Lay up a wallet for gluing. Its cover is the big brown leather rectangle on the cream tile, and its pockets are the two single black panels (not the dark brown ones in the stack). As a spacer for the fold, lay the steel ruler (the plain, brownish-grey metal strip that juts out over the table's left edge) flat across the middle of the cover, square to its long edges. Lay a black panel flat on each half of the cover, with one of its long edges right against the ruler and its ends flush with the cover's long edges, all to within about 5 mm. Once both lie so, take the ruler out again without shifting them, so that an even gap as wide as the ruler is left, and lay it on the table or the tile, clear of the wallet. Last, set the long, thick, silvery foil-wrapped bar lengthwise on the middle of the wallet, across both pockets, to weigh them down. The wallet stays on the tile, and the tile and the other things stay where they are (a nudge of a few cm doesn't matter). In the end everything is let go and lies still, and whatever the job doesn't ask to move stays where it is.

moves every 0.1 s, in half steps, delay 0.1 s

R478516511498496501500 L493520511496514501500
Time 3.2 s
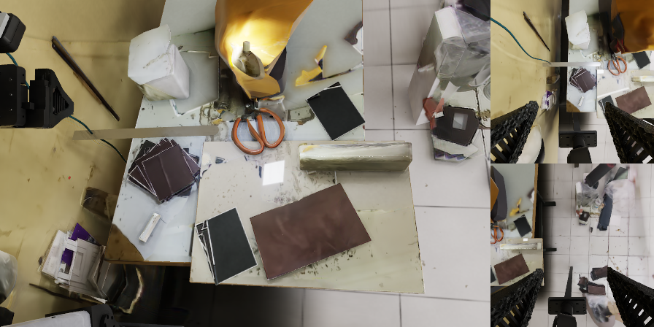C563 R592599313498586550600506494094 L419603326504590544600497498094

R459534523496492499500 L486538523490530501500
R425560542494484500500 L479570542484554503488
R405574558495482497500 L475592556480574504488
R398584571497482497500 L475602562480588508486
R399586581497486497500 L477600561482594510492
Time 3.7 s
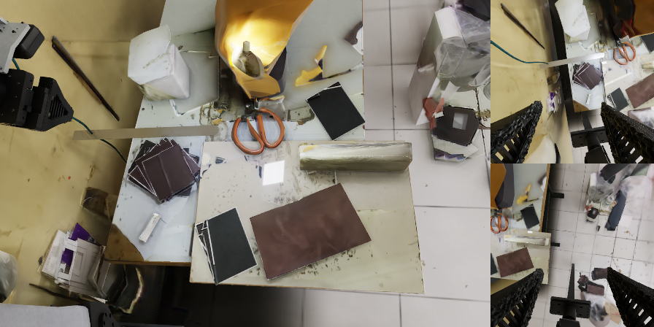C563 R578610317491590543600507507094 L414615331510594532597498477081

R400584585499488496500 L477596561486598510489
R397582586501486496500 L473586563491598511492
R394584583501484496500 L467580564494598514489
R394586583501484496500 L465580563495598518492
R393588581501484496500 L460586560494598523489
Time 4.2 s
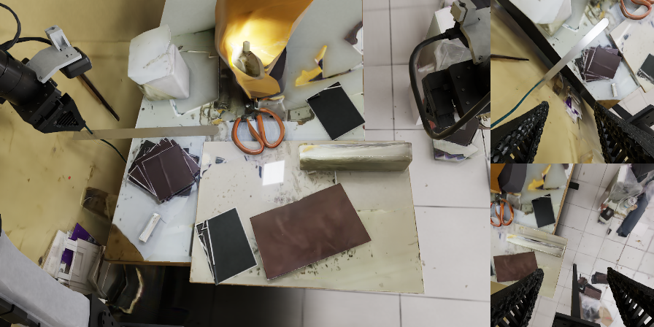C563 R555629331485593535597507523094 L408637342516598511570497429064

R389584582501484496500 L459590557495598525492
R390576584501482498500 L457596557496598526488
R390566590504482499500 L459602558496598528492
R406566581503486497500 L470596547499578523494
R419572569499490496500 L479588534499558517500
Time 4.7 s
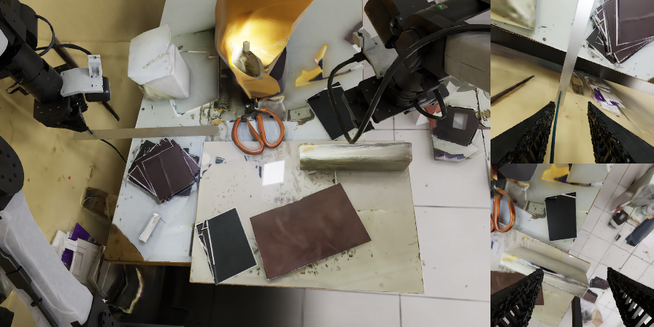C563 R534650344484595526593506537094 L399658352506600502522500403047

R442568549496494495500 L488564516499536511500
R460560539496498495500 L494556500495522506500
R475542528496502495500 L501542491492512502500
R480526525 L505530488492508500500
R486510517 L504522486490506501500
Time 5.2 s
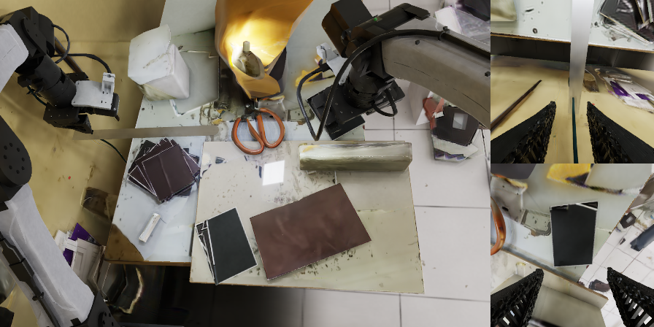C563 R524664351485597521591506540094 L396667356501600505505505400045

R490504509 L505520484489506499500
R492500507 L506520479487504500500
R492500507 L508520479487504500500
R492500507 L508518479487504500500
R494500508 L507512481489502499500
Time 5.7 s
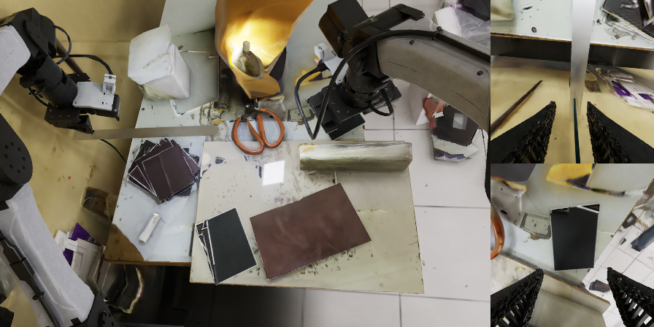C563 R523665352485597521592506540094 L396669357500600505503505400045

R495502506 L506506486493502498500
R500504500 L504500486493500498500
R503504497 L503500489
R503502497 L501498491
hold
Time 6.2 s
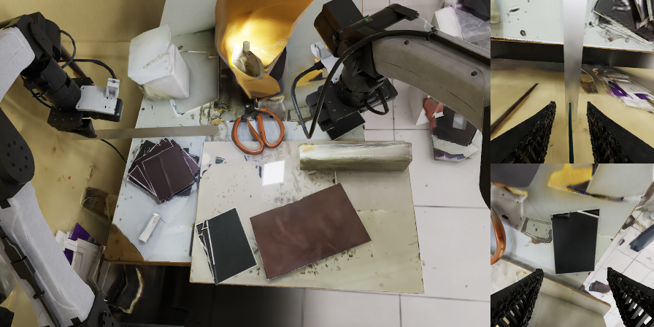C563 R522665353486597522592504539094 L397670355501600501502501400045

hold
hold
L497498505
L497498505
L497498505
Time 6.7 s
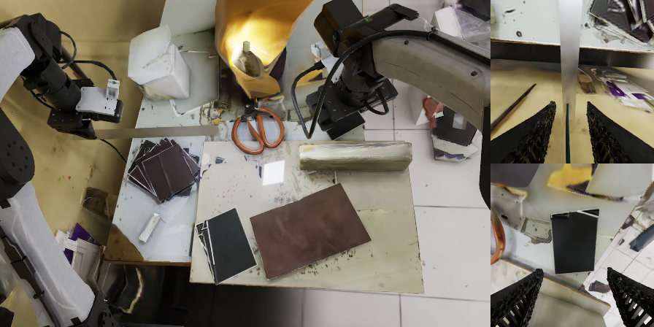C563 R523665353486597522592504539094 L397670354501600500502500400045

L497496505
L497496505
L497496505
L497496505
L497496505
L497496505
L499496504
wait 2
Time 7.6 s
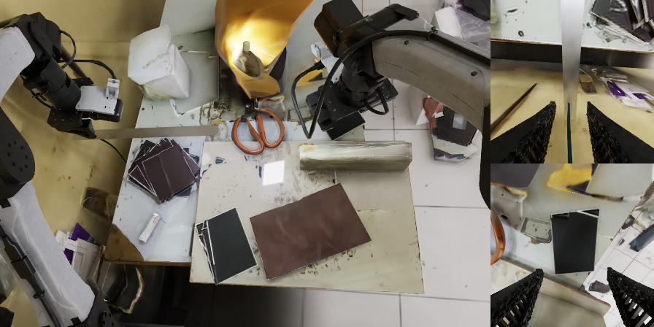C563 R523665353486597522592504539094 L397670354501600500502500400045

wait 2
R498504507493500496495 L494504502
R495506512484500495495 L490508503502502499500
R497518511484502495500 L490522503
R506532494483502493500 L493534504
R514538479484502495500 L493548504
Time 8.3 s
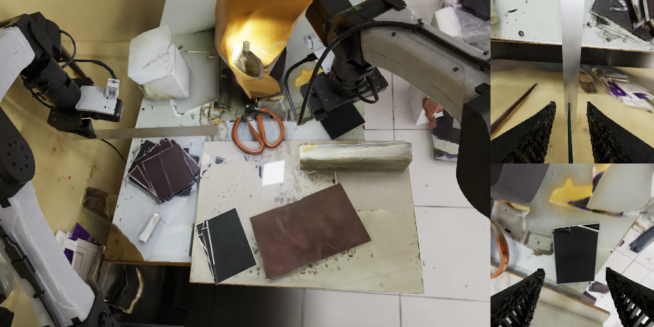C563 R520666358487597520592504539090 L396670355501600501501501400045

R512536484488502495500 L494558502
R508530491493502498500 L496558499
R506528494 L494552500
R505528496 L494540502
R505528496 L494530502
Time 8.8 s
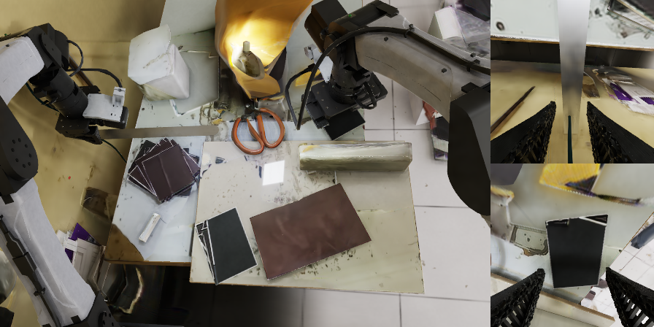C563 R521671356489598515592504539090 L396677355501600500501500400045

R505524496 L496524499
R505520496 L495522497
R505518496 L496520495
R505518496 L496518495
R505516496 L496516495498500501460
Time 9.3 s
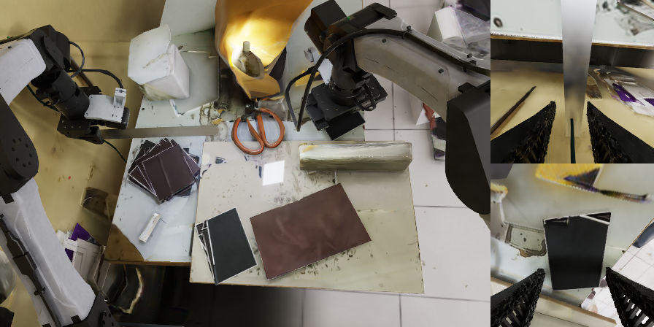C563 R521672356490598514592504539090 L396678356501600501501501400045

R505516496 L496512495498500501460
R505516496 L497506497500500500476
R503512497 L498502499500500500477
R503512497 L499504498500500500477
R503512495 L498504499
R503512495 L499502502
R503512495 L498502507
R503512497 L499496511
R503512497 L500490515
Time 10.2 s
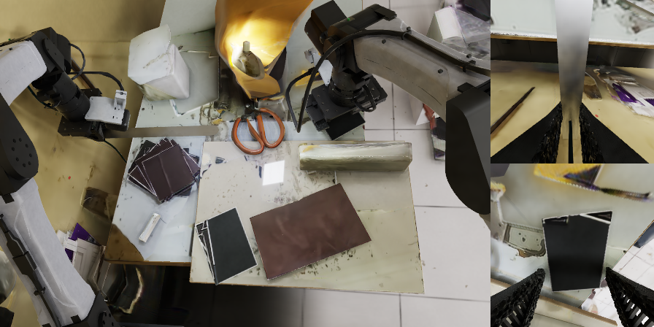C563 R521672356490598514592504539090 L396679355501600501501501400024

R503512495 L501472510
R501512496 L503454503
R501512496 L511418482498496499490
R503512497 L521384466499492498490
R503512497 L542382420500478500490
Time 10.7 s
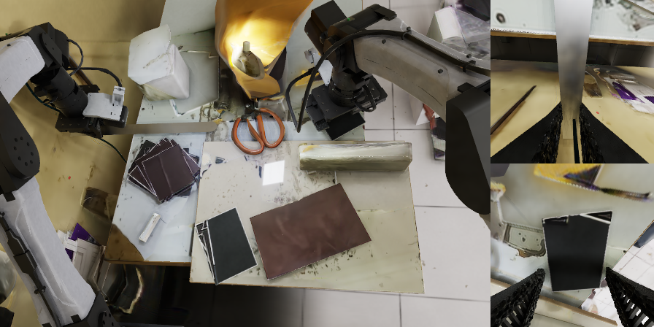C563 R521672356490598514592504539090 L396677355501600499501499400024

R503512497 L558382382504462501490
R501512496 L577404347504452501490
R503512495 L583432347506446500490
R503512497 L586454359509438501490
R503512497 L589462368511434503490
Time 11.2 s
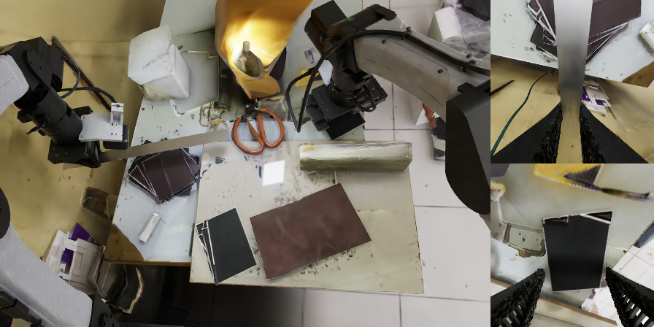C563 R521672356490598514592504539090 L407663328501600495521495402024

R503512495 L599464380514428504490
R501512496 L605466386513424502490
R503512495 L611472393511420501490
R503512497 L613478392508416500490
R503512497 L611482397504414499490
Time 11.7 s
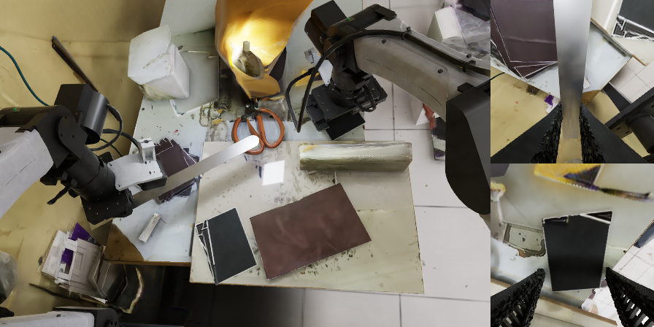C563 R521672356490598514592504539090 L429659304498600500553501415024

R503512495 L606484401501414498490
R501512496 L598484411499412498490
R501512496 L598486416499412498490
R503512497 L601488421501412498490
R503512497 L607486425501410498490
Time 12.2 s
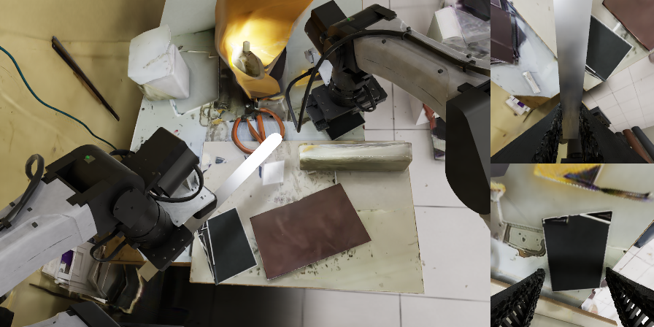C563 R521672356490598514592504539090 L453658287496600501579503439024

R503512497 L624486435503406495490
R503512495 L642482446504402493490
R503512495 L667480457509400489490
R501512496 L682480465510398486490
R503512495 L693482474510400484490
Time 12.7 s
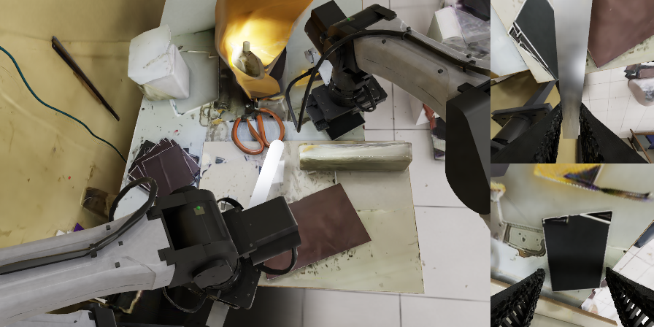C563 R521672356490598514592504539090 L477659274491600499597509478024

R503512497 L693482481510402484490
R503512497 L669498486510412484490
R503512495 L644516485509422487490
R503512495 L586532488506444492490
R503512495 L549538496506464492490
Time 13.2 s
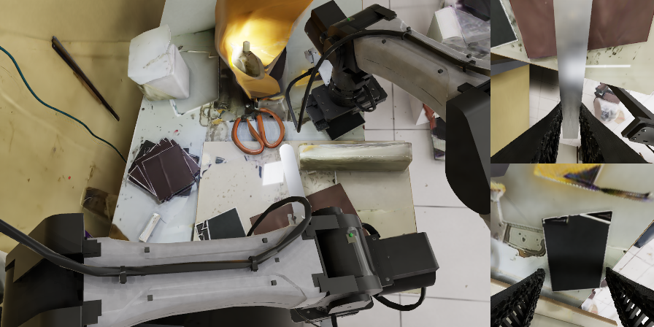C563 R521672356490598514592504539090 L509663271493600499596507526024

R503512497 L525524499506478492490
R503512497 L517516501505486490490
R501512496 L512510498505492494490
R501512496 L508504498505494496490
R503512495 L508500498505496496490
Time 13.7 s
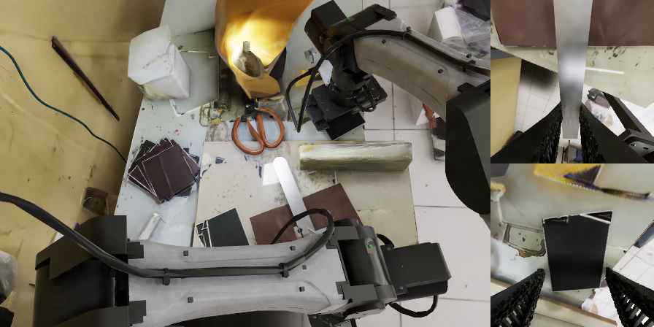C563 R521672356490598514592504539090 L513668271495600499593504536024

R503512497 L506496498503496497490
R503512497 L504496499
R503512497 L504496499
R503512495 L502496499
R501512496
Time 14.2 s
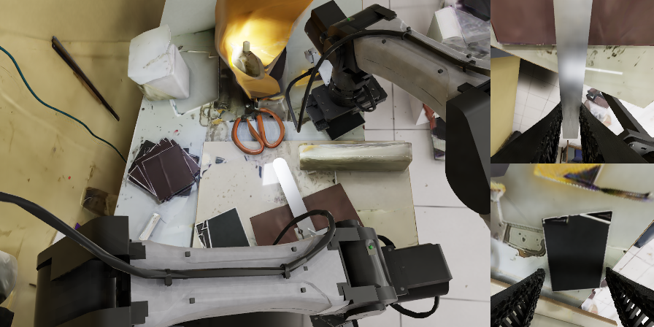C563 R521672356490598514592504539090 L513669271496600500593504538024

R503512495
R503512497
R503512497
R501512496
R501512496
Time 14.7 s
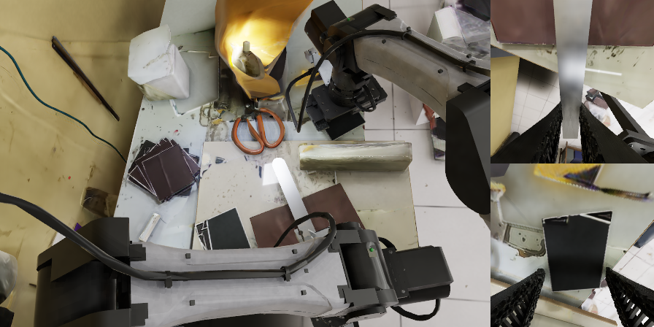C563 R521672356490598514592504539090 L514669271496600501592503538024

R503510495498500501481 L504510499
R503508497498500501481 L506520498
R505508496499500498489 L507530496
R505508494498500499494 L507536496
R505508494498500499494 L507536496
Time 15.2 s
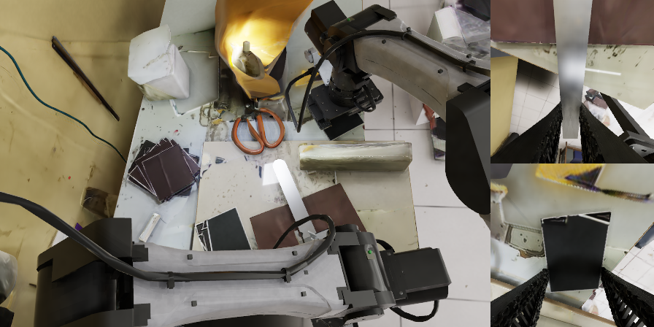C563 R521673356489598514592505539077 L514670271497600501592502538024

R505508494498500499494 L506534498
R504500493498500499504 L506526498
R506490492 L504522499
R507468489 L502518499
R508444485 L500516500
